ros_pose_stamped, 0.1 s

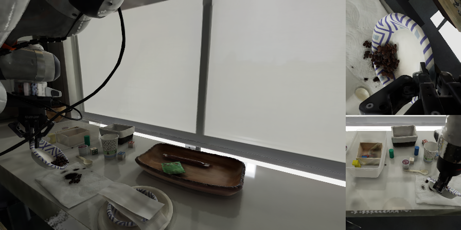R 236 249 170, -10 -4 -99, -78 62 5, 10. Camera -7 -459 421, 84 49 -22, 50 -86 2
pose: {position: {x: 0.2361, y: 0.2492, z: 0.1703}, orientation: {x: 0.436, y: -0.898, z: -0.004, w: 0.054}}
gripper: {position: 0.0101}

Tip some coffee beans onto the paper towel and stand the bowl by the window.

pose: {position: {x: 0.2359, y: 0.2491, z: 0.2235}, orientation: {x: 0.459, y: -0.883, z: 0.093, w: -0.019}}
gripper: {position: 0.0097}
